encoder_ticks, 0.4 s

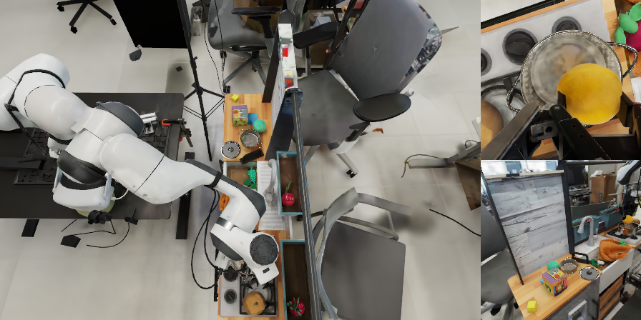R joints -31 71 2 -52 -3 118 -14, 659 -375 142, -8 4 -100, 25 97 2, 52. Camera 632 -429 1096, -2 40 -92, 100 5 0
1701,2856,2066,1457,2019,3391,1889,52

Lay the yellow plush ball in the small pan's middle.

1705,2842,2059,1443,2017,3389,1904,12
